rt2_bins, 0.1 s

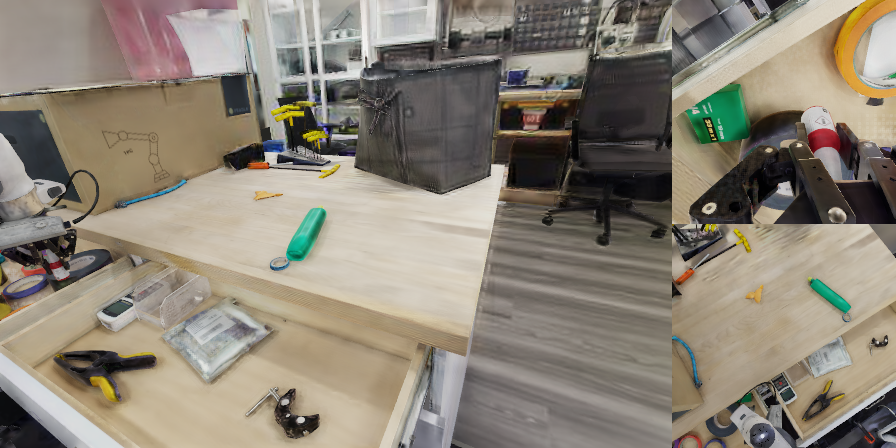R 466 263 -49, 12 21 -97, -84 55 2, 26. Camera 182 -656 333, 79 42 -44, 43 -90 -8

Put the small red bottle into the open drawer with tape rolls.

0 128 128 121 128 128 128 255
